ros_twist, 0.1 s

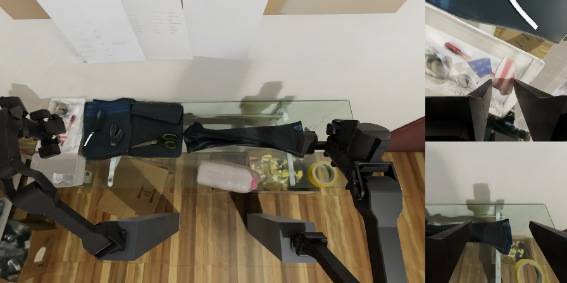R 350 -349 285, 77 1 -64, 0 -100 -1, 85. L 397 625 85, 9 13 -99, -92 -37 -14, 27. Camera 135 -37 861, 30 2 -95, 0 -100 -2

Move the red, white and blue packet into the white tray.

right_twist: {linear: {x: 0.000, y: 0.000, z: 0.000}, angular: {x: 0.00, y: 0.00, z: 0.00}}
right_gripper: {position: 0.085}
left_twist: {linear: {x: 0.030, y: 0.018, z: -0.128}, angular: {x: -0.29, y: 0.07, z: -0.06}}
left_gripper: {position: 0.000}
